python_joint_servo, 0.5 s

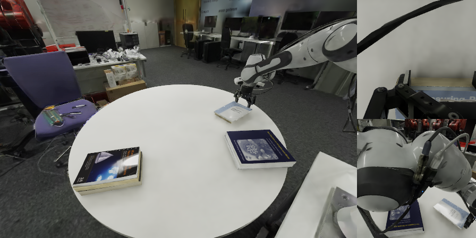R joints -51 66 24 -67 -26 128 -111, 620 -425 16, 1 2 -100, -100 5 -1, 87. Camera 228 464 562, 63 -50 -60, -64 -77 -3
arm.servo_j([-0.886, 1.149, 0.428, -1.168, -0.451, 2.232, -1.939])
arm.gripper.move(0.087)

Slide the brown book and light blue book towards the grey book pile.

arm.servo_j([-0.869, 1.073, 0.435, -1.331, -0.457, 2.302, -1.857])
arm.gripper.move(0.088)
